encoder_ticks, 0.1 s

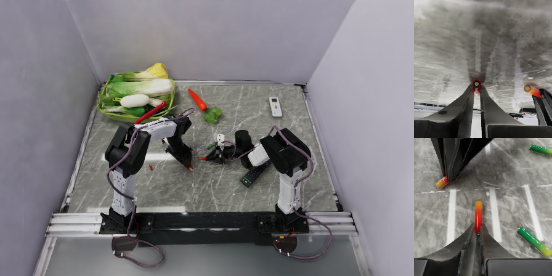R joints 26 116 38 49 -56 -23, 288 -11 18, 5 96 -26, 100 -6 0, 9. L joints -29 116 76 -55 13 -72, 255 83 12, -18 -16 -97, 68 -74 0, 9. Camera -181 20 953, 52 -3 -85, -1 -100 2
2349,3365,2486,2603,1409,1781,9,1713,3372,2911,1427,2191,1233,9

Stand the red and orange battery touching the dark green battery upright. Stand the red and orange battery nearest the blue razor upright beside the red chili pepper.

2351,3295,2494,2518,1410,1784,0,1714,3334,2931,1374,2189,1238,0
